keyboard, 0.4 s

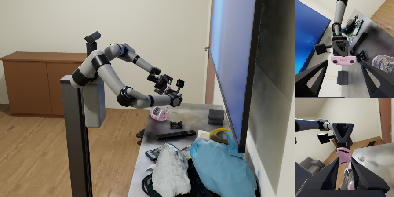R 126 641 1868, -33 0 94, 84 46 29, 32. L 114 632 1894, 23 23 -95, -52 85 8, 88. Camera 836, 0 34 94, 100 0 0

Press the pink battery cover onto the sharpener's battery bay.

R> x8 L> d1 f1 s4
